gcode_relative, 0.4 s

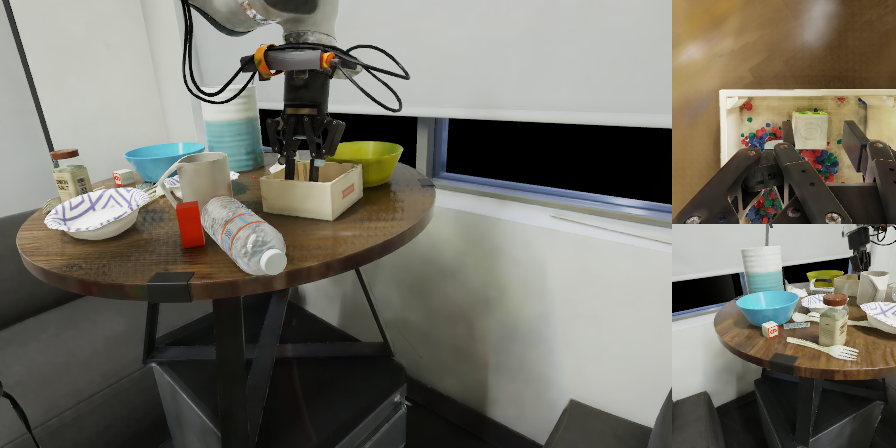R 591 -147 62, -28 -6 -96, -20 98 0, 42. Camera 93 -595 238, 74 56 -37, 59 -81 -5

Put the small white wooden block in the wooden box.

G91 G1 X-13.0 Y57.4 Z29.0 A0.3 B-4.9 C-2.5 S57.9
